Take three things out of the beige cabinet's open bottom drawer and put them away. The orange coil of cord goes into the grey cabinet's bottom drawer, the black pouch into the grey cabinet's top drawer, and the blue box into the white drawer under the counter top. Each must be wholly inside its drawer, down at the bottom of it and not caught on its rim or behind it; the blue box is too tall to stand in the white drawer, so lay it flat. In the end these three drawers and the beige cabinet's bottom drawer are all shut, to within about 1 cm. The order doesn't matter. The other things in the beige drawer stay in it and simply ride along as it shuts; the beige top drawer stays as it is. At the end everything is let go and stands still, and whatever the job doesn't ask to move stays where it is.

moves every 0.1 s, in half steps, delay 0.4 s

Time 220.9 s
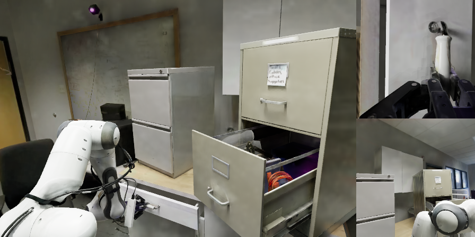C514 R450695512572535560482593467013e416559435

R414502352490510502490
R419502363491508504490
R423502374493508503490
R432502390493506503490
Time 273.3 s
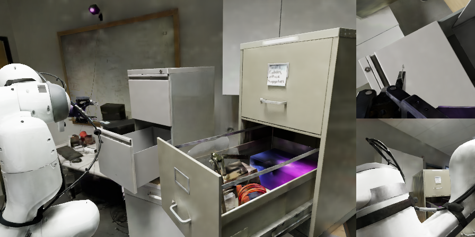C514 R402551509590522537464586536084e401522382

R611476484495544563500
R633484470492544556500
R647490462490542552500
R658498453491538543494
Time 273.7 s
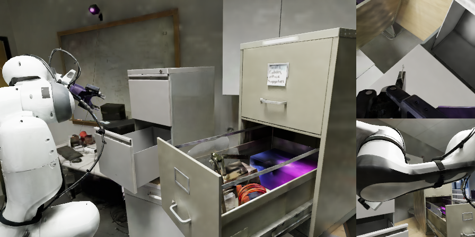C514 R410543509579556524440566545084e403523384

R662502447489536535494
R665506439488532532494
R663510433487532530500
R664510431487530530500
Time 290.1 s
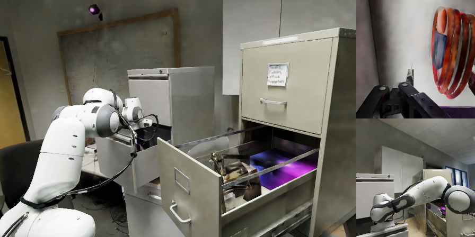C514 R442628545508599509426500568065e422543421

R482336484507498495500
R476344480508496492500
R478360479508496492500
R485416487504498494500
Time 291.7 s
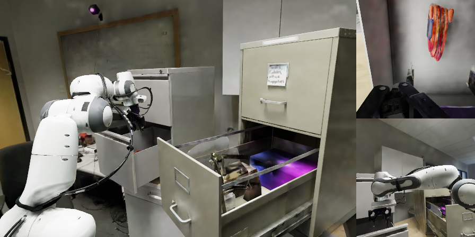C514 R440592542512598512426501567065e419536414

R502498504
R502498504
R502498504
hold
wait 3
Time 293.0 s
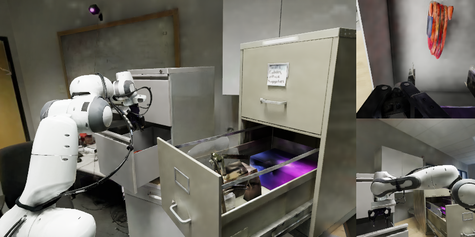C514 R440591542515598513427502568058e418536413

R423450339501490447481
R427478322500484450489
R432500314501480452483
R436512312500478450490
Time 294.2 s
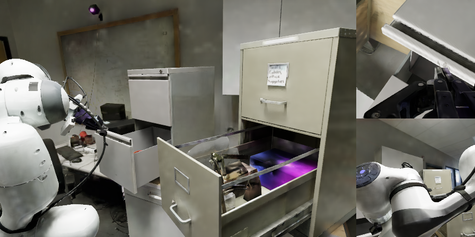C514 R409578502572560536432552551001e407520369

R554526518496492495500
R549506527
R542506526
R533506525
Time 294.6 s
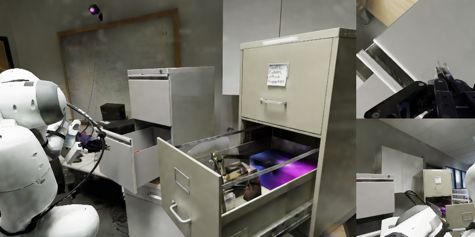C514 R412599498574548548434567535000e407520366

R531508526495498498500
R531508526495498498500
R532510528495498498500
R534510529493498499500
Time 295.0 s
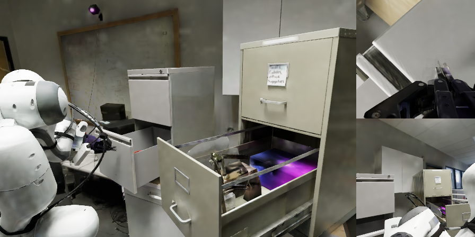C514 R418600502573547549434567535000e408520367

R540510537493498499500
R549508546493498499500
R557508556493498499500
R564508562493498499500
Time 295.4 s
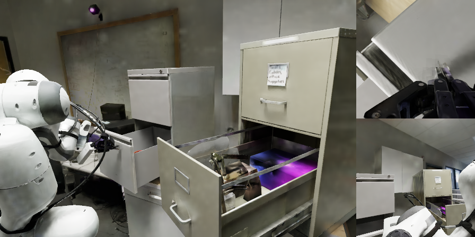C514 R421600504573546550434567535000e408520369

R569508568495498498500
R573508573494498496500
R580508579494498496500
R584508583492498497500
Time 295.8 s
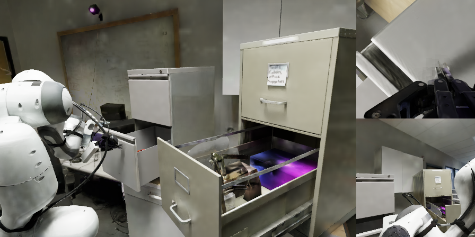C514 R425600509573547550434566535000e408520372

R590508592493498499500
R594508596493498499500
R598508599494498496500
R599508601494498496500
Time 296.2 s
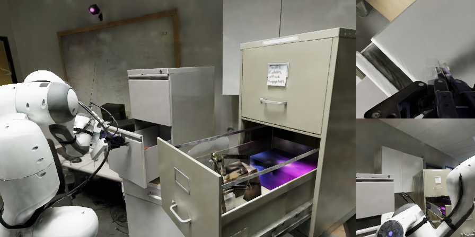C514 R433600517573546550434566535000e409521379

R598508599494500496500
R594508596494500496500
R590508592495498498500
R586508587495498498500
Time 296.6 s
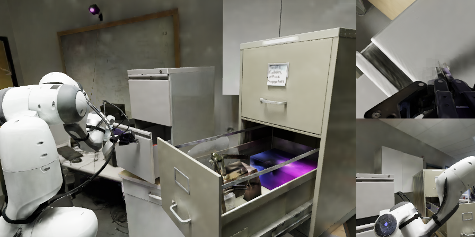C514 R443601528573547550434566535000e411523388

R578508579495496498500
R571508572495498498500
R562508562495498498500
R557508556495498498500
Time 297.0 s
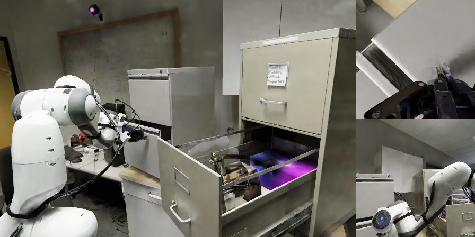C514 R454601540574547549434567535000e413527398

R549508548495498498500
R544508542496496500500
R537508534494496501500
R530508528494496501500
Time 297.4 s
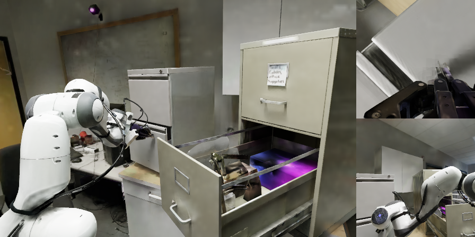C514 R461601548574546549435567535000e416531405

R525508522494498501500
R524508520
R520508515
R516508513
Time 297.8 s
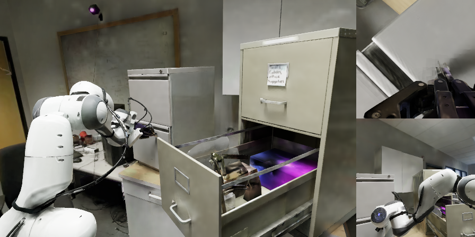C514 R466601553574546549435568535000e417533409

R516508511
R513508510494498502500
R512508508494498502500
R512508508
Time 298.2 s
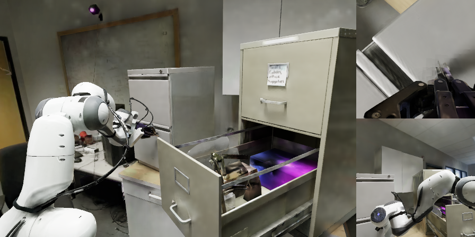C514 R467601555575545549436568535000e418534411

R511508506
R511508506
R511508506
R511508506
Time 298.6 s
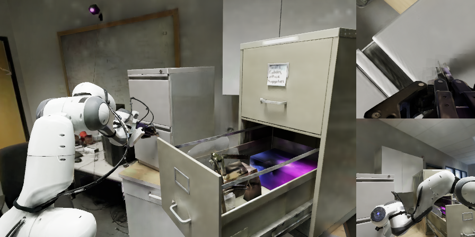C514 R467601555574546548435568534000e418534411

R511508506
R511508506
R511508506
R511508506
R511508506
R493502488
R476498469
R447474444502498499514
R419450420503496497500
R403398418508496488511
R403356422511496480500
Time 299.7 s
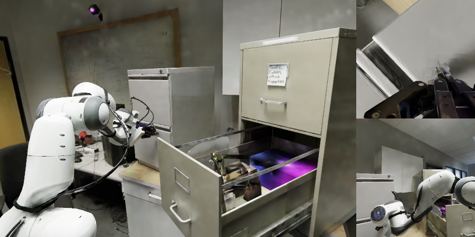C514 R467601555574547548435569533000e417534411

R416328432515496474510
R423322440516496471510
R434324448514494468518
R438328453513496466510
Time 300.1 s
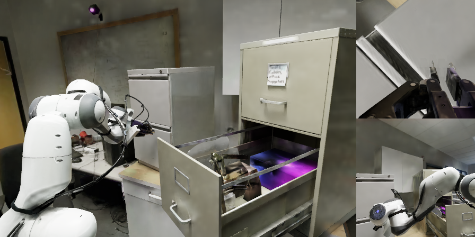C514 R458594553573545552435569532015e415531406

R444328466512496458520
R448326477512496453511
R461330495510498443521
R471336508510500437513
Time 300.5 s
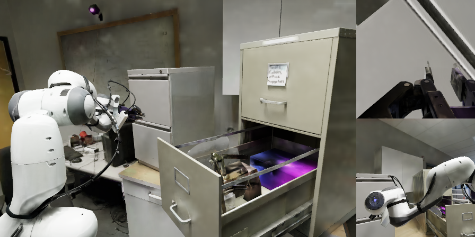C514 R447567550575532558441573535030e412526396

R485350522508502429519
R494364535509502424513
R504380549507504421513
R510390557507504421507
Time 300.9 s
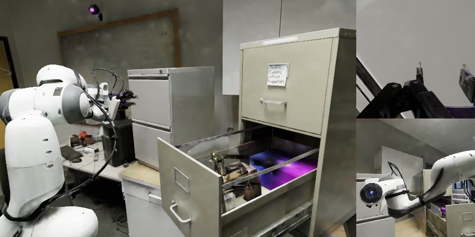C514 R440542550577511563458583537049e410524392

R513394560509506420512
R514394562509504420507
R508404553508504429509
R503412547508504438500
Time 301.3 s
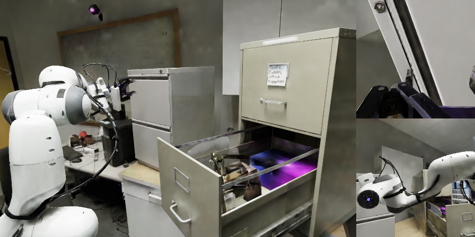C514 R441523556574480564491592539070e410526397

R490436528507502460500
R482456514507500475500
R476470504506498489500
R474474496506496493500
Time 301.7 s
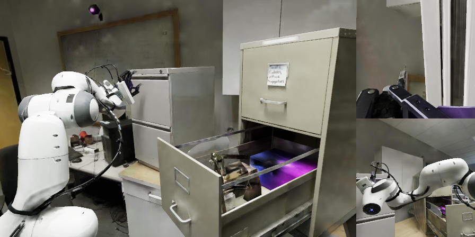C514 R446510565563453562527588540082e411531406

R475476493507496495500
R474478491507496495500
R479484492506496498500
R485490491
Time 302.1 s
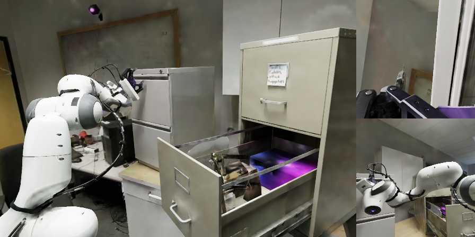C514 R447506568558445561538584539084e412533410

R492494491
R498496490
R501498493
R501502493
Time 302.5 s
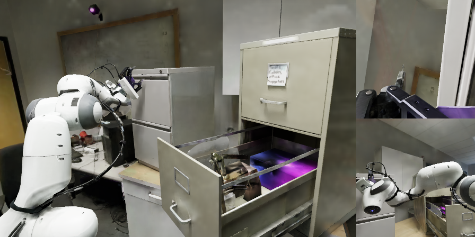C514 R445504569556443561540582540084e412533410

R502504495
R502504495
R502504495
R501504497
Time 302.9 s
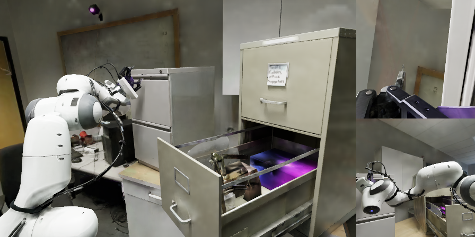C514 R444503568555442560539582542084e412533410

hold
hold
hold
hold
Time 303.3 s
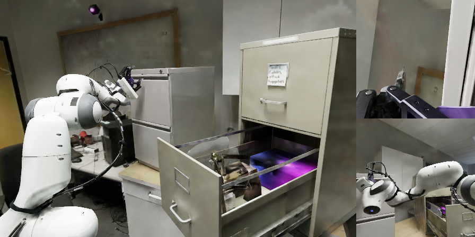C514 R444503568555443560539582542084e412533410

hold
R508498509
R517498519
R525498526
R526498535
R525498543
R524500551
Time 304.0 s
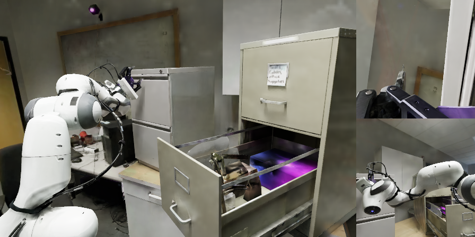C514 R444504567556443560539582542084e412533409

R521500552
R520498550
R514494546
R509490542
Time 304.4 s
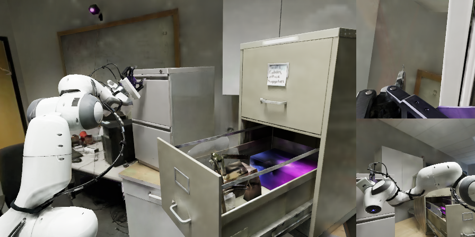C514 R448503568556442559539582542084e413534411

R504490535
R501486528
R494480522
R492474517
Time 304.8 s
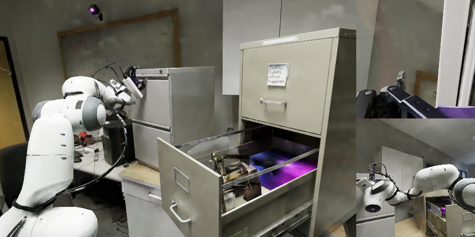C514 R451503571556442559539582543084e414536414

R492478517
R492478517
R491478515
R491478515
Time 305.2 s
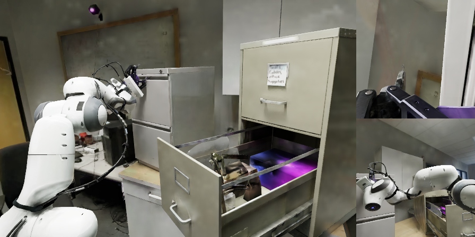C514 R451501572556442559539581543084e414537415

R491478515
R491478515
R493480514
R494480511
R493480509
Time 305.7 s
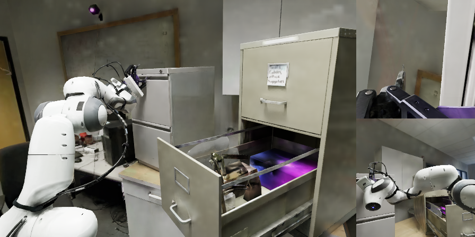C514 R451501572556442560538582543084e414537415

R493480509
R493480509
R493480509
R493480509
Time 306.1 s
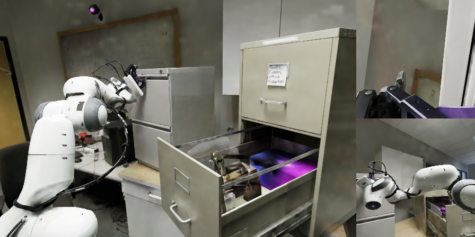C514 R451501573556444561538583541084e414537415

R493480509
R493480509
R493480509
R493480509
R486480502
R480482494
R472482486
R464482477
R452482464
R442482453
R430482439
R421482430
R413482420
R408482414
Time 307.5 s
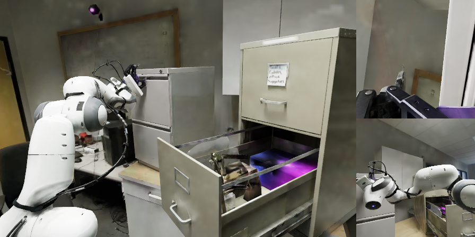C514 R451501573556444561538583541084e414537415

R406480405
R405480397
R400480391
R398480385
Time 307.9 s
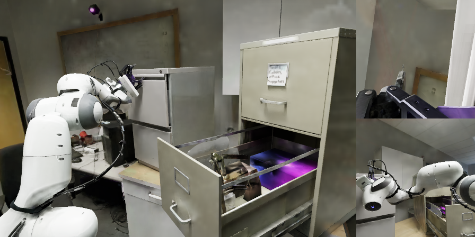C514 R445501568556444561538583541084e412533409

R393480379
R388480374
R386480369
R383480368505498496500
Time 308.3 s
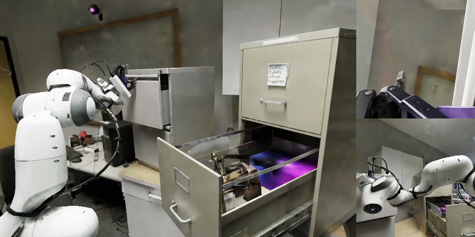C514 R437501560556444561538583540084e410529402

R385478367505498496500
R387478366505498496500
R395478373505498496500
R402478379507498495500
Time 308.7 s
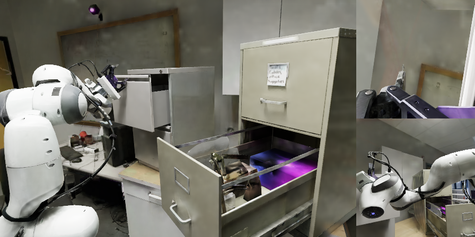C514 R425501547557445561538584540084e408524390

R411478390507498495500
R421478399507498495500
R431478412507498497500
R440478422507500497500
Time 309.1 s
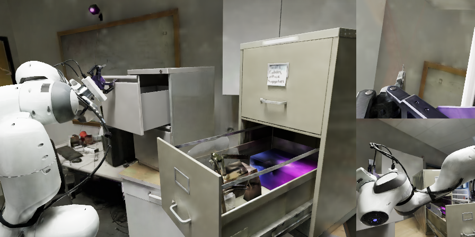C514 R412501534557446562538584539084e407521379

R452478434507500497500
R459480441507500497500
R475486458501500502500
R487492471494500507500
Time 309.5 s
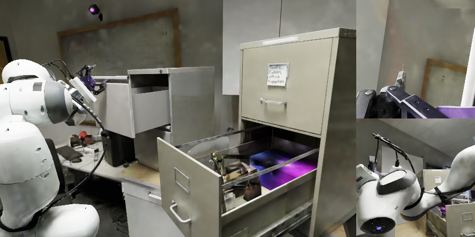C514 R404501525556445562538584540084e407520372

R493502479490500511500
R500512485485500515500
R503510486488500512500
R505508487492502508500
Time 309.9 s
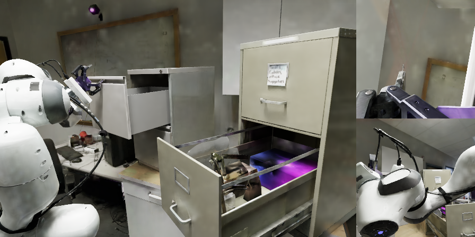C514 R401501522556446562537584539084e407520370

R510506487495502504500
R511508491
R514510492
R514510492
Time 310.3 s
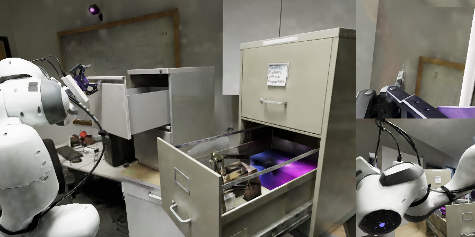C514 R399501521558452566532588535084e407520368

R511508491
R509506492
R508504492
R506504493
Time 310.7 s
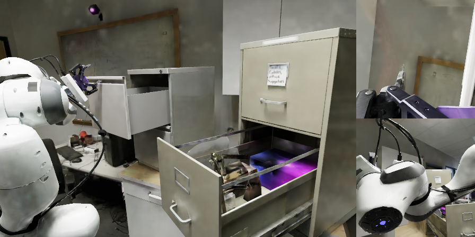C514 R399502521559454566531589534084e408520368

R505504496
R504504498
hold
hold
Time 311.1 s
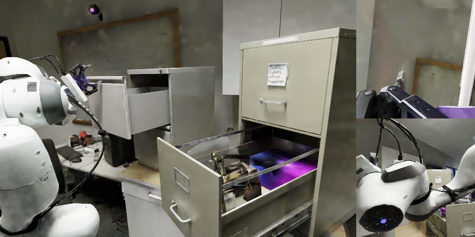C514 R400502520560455566531589533084e408520367

hold
hold
hold
R493500494
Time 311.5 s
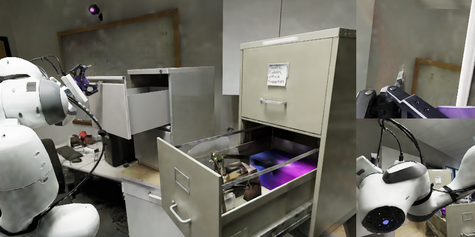C514 R400503520560455566531589533084e408520366

R488504488
R480506478
R469506470
R470506441
R473504413
R505506395492512517500
R534508387479520533500
R549508396468526547500
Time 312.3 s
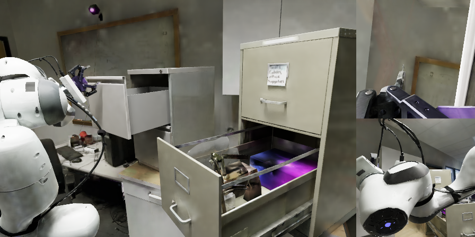C514 R398503518559455567530589533084e408520364

R551508408462530554500
R549510422459532557500
R545512437458532560500
R542514447456532560500
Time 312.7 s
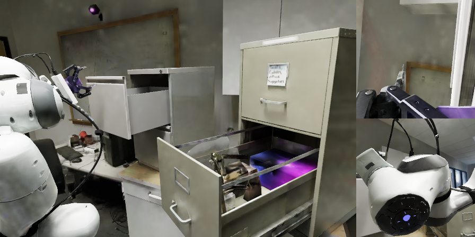C514 R399505506566467567521594526084e410520356

R542516451455532561500
R547518453454534564500
R553520455454534564500
R564524457457538562500
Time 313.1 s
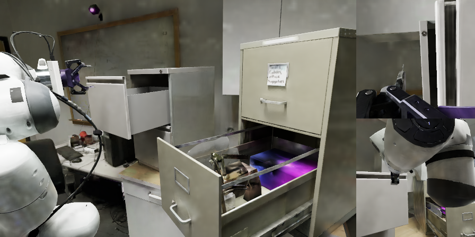C514 R407507494579498561497600508084e412522349

R575526457461542561500
R595528457467548556500
R609530455472550551500
R624534455481554546493
